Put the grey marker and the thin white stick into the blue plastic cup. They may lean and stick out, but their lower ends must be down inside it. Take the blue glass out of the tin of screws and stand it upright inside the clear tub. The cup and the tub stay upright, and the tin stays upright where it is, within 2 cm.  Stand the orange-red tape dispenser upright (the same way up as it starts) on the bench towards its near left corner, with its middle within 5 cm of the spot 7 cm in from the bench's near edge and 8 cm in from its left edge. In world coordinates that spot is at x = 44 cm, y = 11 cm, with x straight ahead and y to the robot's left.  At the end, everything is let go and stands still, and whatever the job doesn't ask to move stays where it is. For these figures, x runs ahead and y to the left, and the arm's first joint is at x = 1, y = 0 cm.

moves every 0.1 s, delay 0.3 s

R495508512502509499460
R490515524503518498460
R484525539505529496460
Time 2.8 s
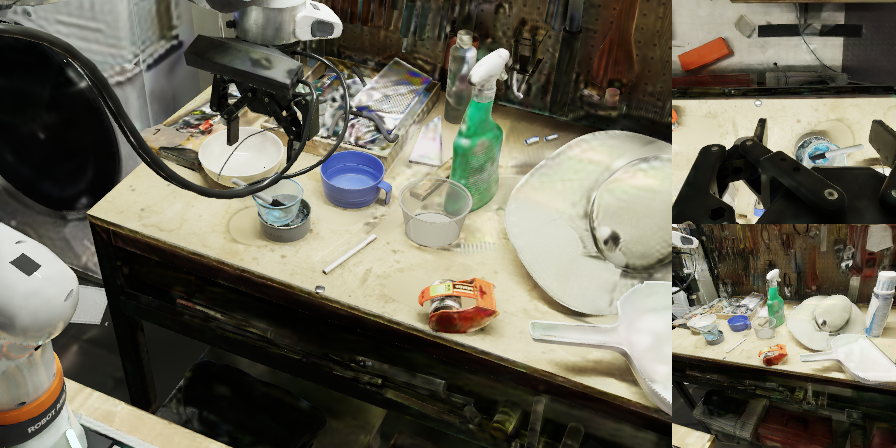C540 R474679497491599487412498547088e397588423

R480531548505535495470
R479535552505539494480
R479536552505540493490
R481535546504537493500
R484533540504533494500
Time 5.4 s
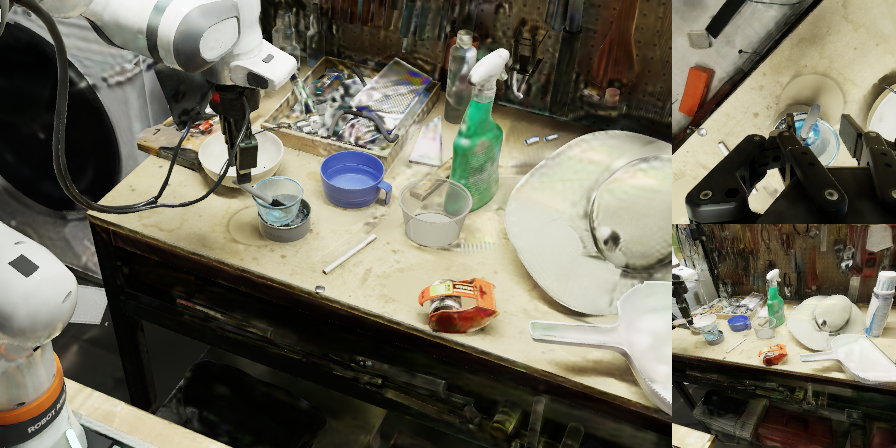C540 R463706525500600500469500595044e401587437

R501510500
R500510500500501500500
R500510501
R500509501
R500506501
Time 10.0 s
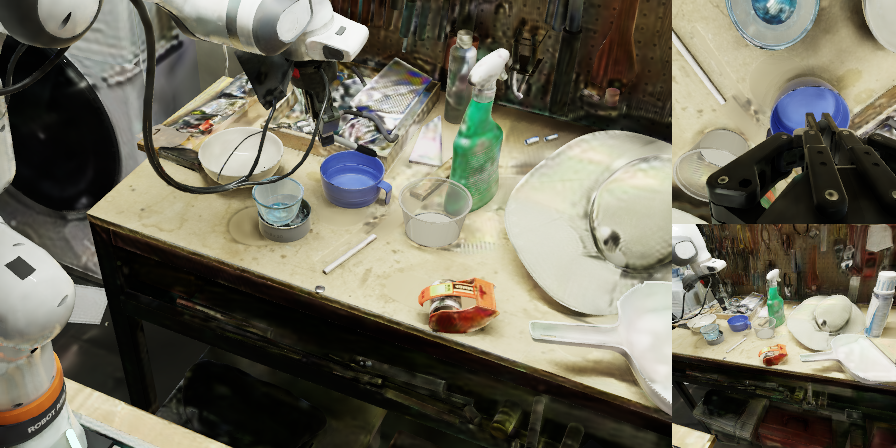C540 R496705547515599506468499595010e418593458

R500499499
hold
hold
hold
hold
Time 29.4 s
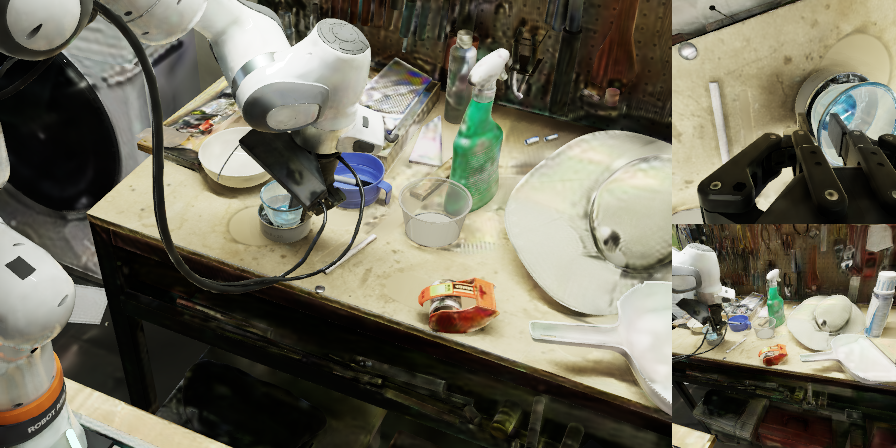C540 R485722522482597518433474570024e418591452

hold
R500499500500500499476
R500499500500500499476
R500499500500500499479
R500499500500500499490
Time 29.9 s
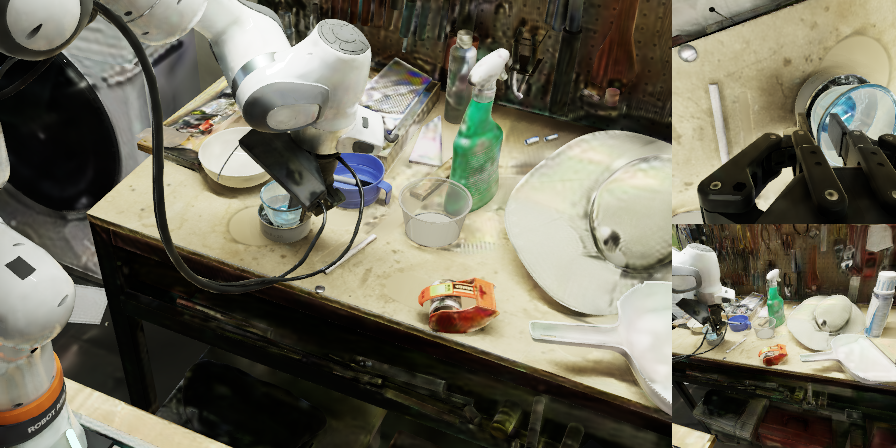C540 R485722522481597518433474570021e418591452

R500499500500500499495
R500499500500501499495
R500499500500501499495
hold
hold
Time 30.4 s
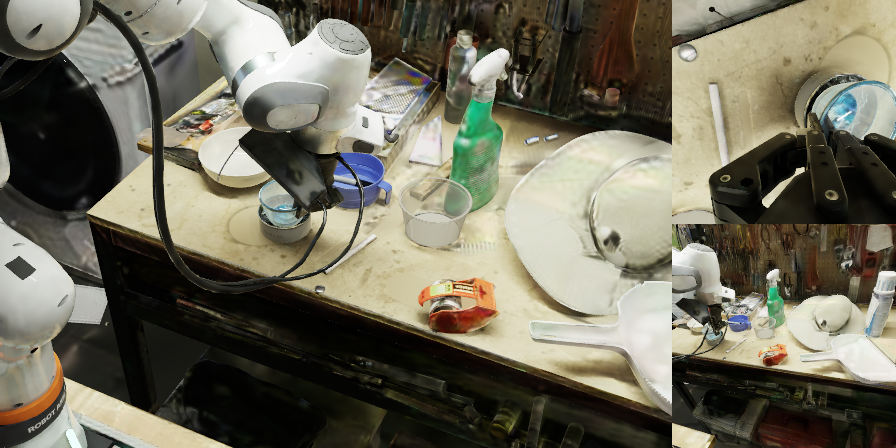C540 R485722522482597518433474570006e418591452

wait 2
R499491499
R499483499
R498466499
R497452498
R500439498
R504432498
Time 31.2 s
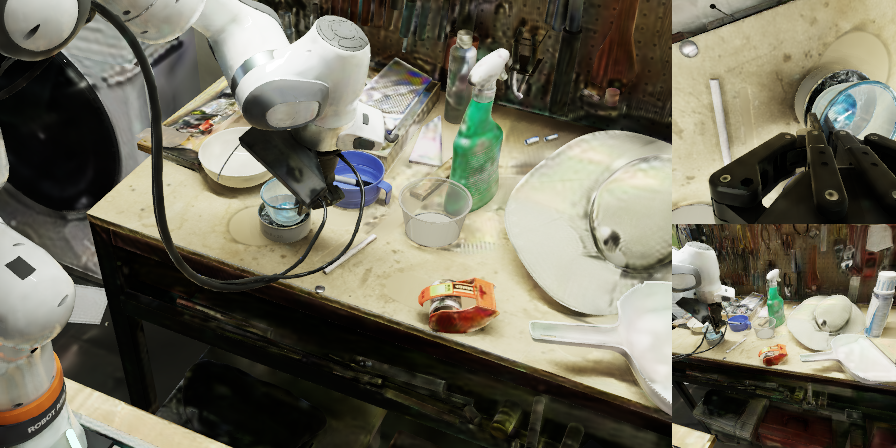C540 R486719523483597519433475570006e417590450

R522439497
R538450496498500501495
R555471495497500500495
R565487497496500500495
R570500499495499501495
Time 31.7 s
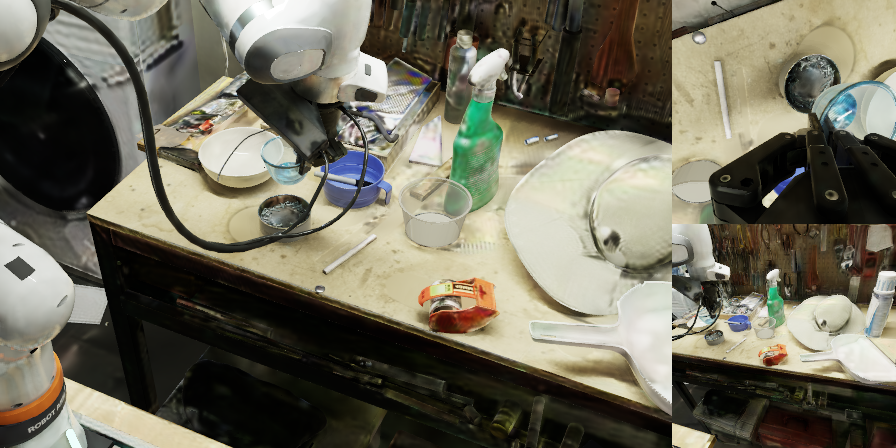C540 R489698523485597520433475570006e413589444

R574508501494498501495
R576510503494497501495
R577509504495497501495
R576509505495496501495
R575509505496497501495
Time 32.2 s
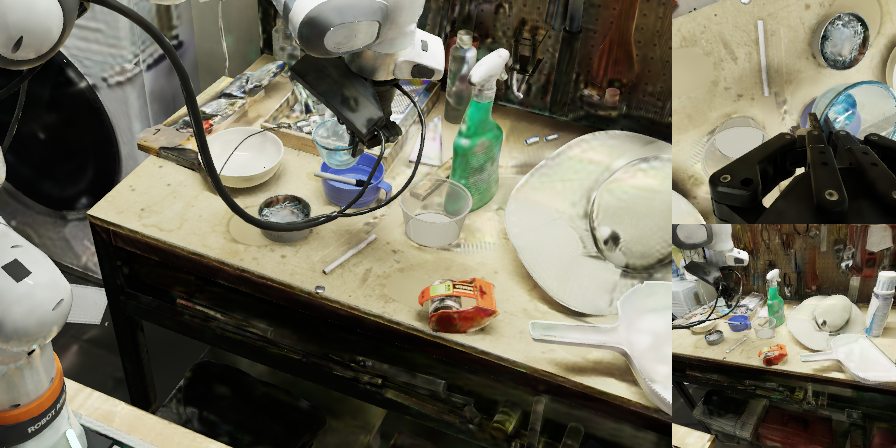C540 R511693521488598518434478572006e421592450

R566516506497497501495
R557523507498497501495
R541527507499497502495
R528528507499497502495
R517520506499497503495
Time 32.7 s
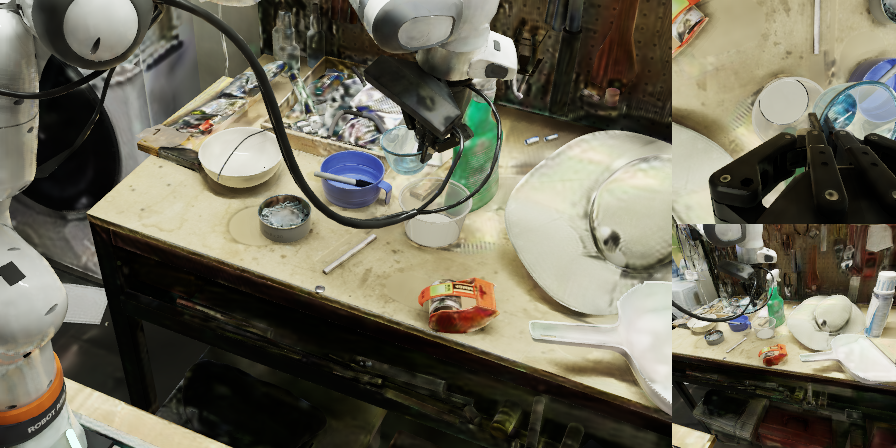C540 R535696520491599514434484573006e435600461

R510511506500497503495
R506504505501497502495
R504501503501497502495
R502501502501497502495
R502501502501497503495
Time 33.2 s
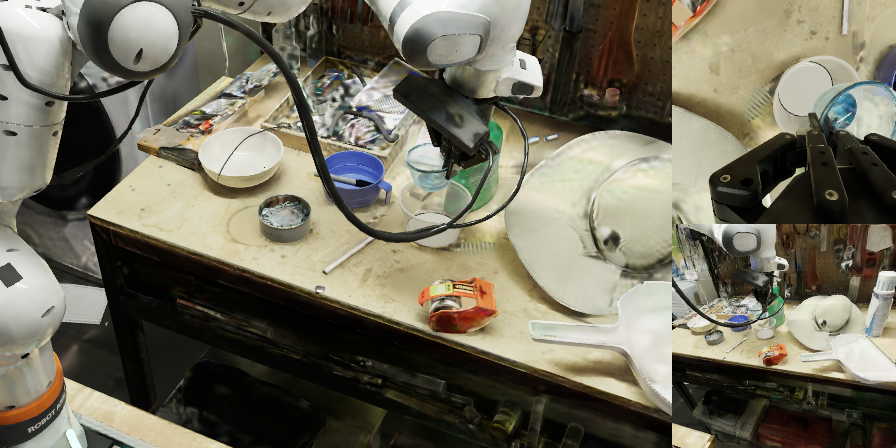C540 R542703521490599512433485573006e442606466

R502502501501498502495
R503503501
R502503500
R500502501
hold
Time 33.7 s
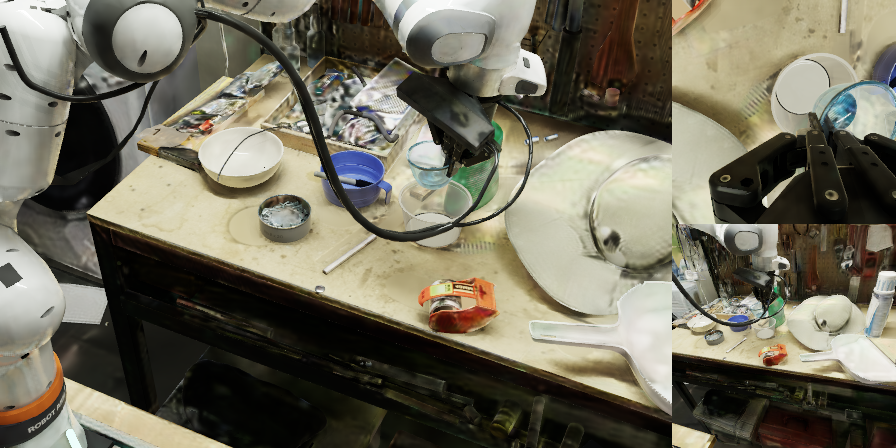C540 R542702522488598513432483571006e443607466

hold
hold
hold
hold
hold
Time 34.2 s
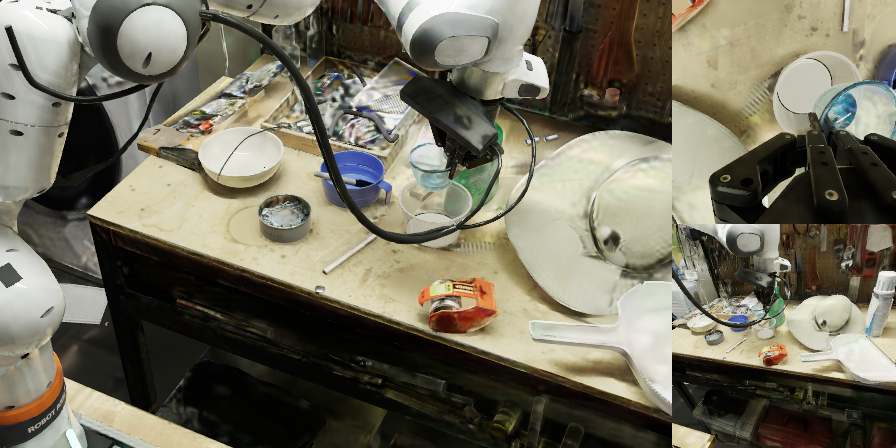C540 R542703522488598513432483571006e444608467

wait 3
R499511499
R499524499
R500536499
R501544499
R503543500
R503537501
R503530501
R502523501
R502519501
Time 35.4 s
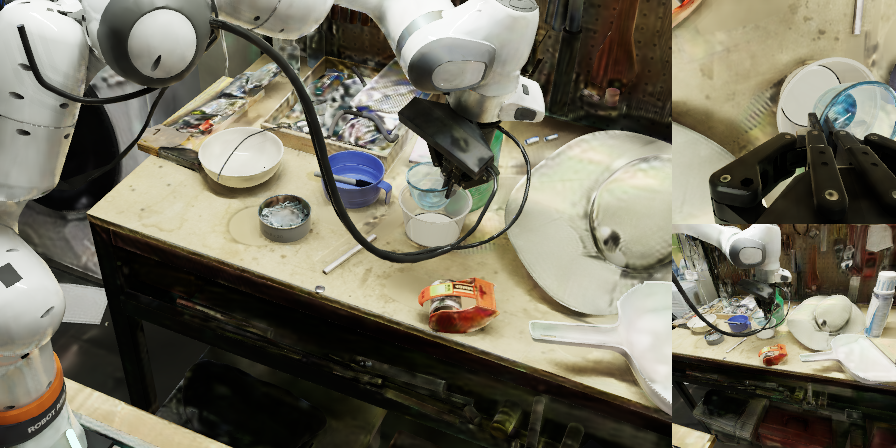C540 R542715522487598512433482572006e446610469

R502514501
R502514500
R502514500
R502515500
R502515500
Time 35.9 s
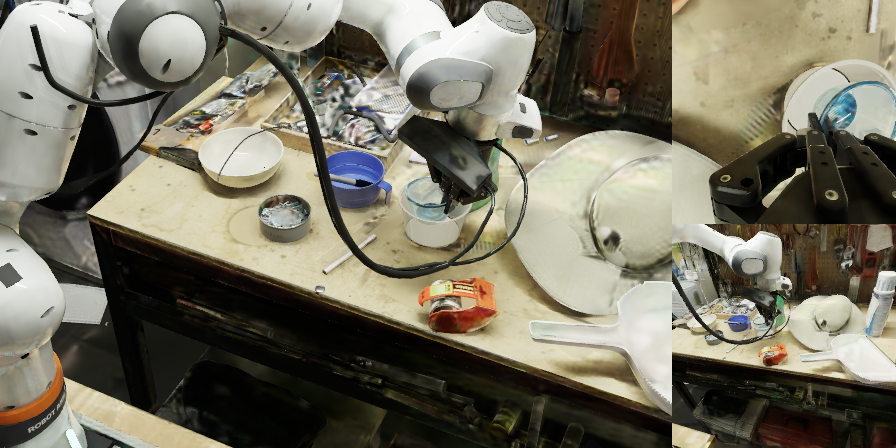C540 R542720522487598512433482572006e447612470

R502515500
R502512500
R502509500
R502507500
R502506500
